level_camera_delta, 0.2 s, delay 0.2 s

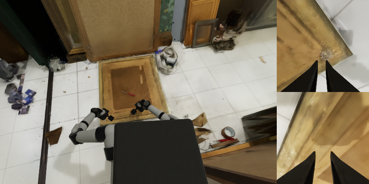R 8 1341 598, 2 100 0, -68 1 74, 27. L -332 1331 517, 0 100 0, -50 0 -87, 14. Camera 1417, -1 86 51, 100 1 0

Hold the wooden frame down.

R497506501501499501501 L498510497500500500501
